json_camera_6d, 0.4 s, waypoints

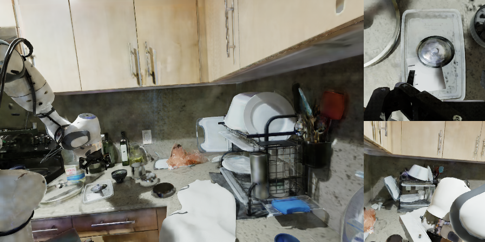R -461 273 953, -11 86 49, 91 -11 40, 88. Camera 499, -7 -99 -13
{"arm": {"position": [-0.461, 0.273, 0.953], "rotation": [-0.399, -0.495, 0.772, 0.910, -0.110, 0.400], "gripper": 0.088}}

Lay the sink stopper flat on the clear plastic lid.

{"done": true}
